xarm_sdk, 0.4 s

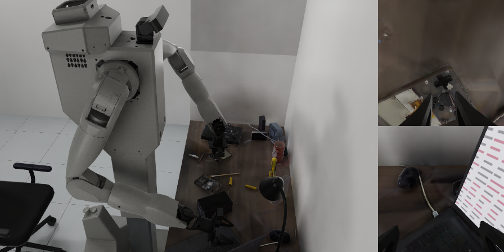R 452 -246 115, 94 -1 -35, -1 -100 0, 89. L 377 367 27, -1 0 -100, -98 -20 1, 25. Base. Camera 376 -1240 1334, -8 82 -56, 100 10 0
right.set_servo_cartesian([452.3, -245.7, 115.0, -179.6, -69.5, -0.9])
right.set_gripper_position(841)
left.set_servo_cartesian([376.8, 366.8, 26.8, 179.5, 0.3, -78.4])
left.set_gripper_position(232)
base.move(0.0, 0.0, 0.0)

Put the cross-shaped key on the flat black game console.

right.set_servo_cartesian([452.3, -245.8, 115.0, -179.6, -69.5, -0.9])
left.set_servo_cartesian([378.4, 365.9, 25.2, 179.5, 0.4, -78.4])
left.set_gripper_position(288)
